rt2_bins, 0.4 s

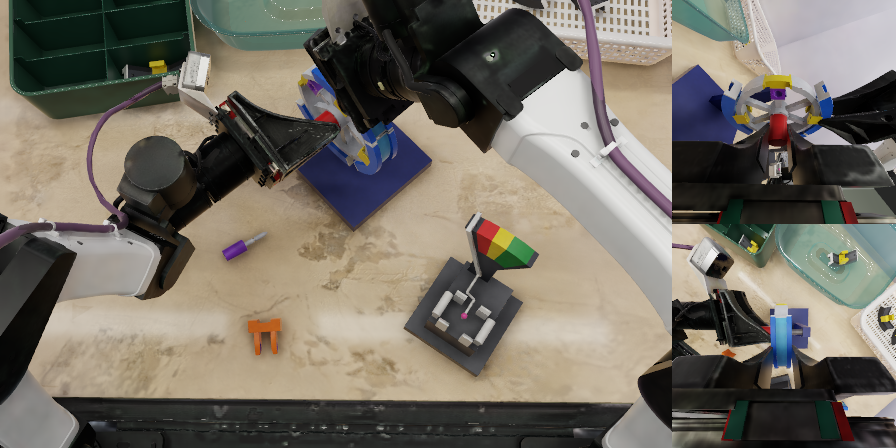R 356 -10 235, 49 45 -74, 68 -73 1, 30. L 351 24 160, 65 -76 0, -22 -19 96, 24. Camera -2 -2 848, 33 1 -94, 1 -100 -1

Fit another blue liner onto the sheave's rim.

0 128 128 128 128 128 128 197 127 127 129 125 128 126 113
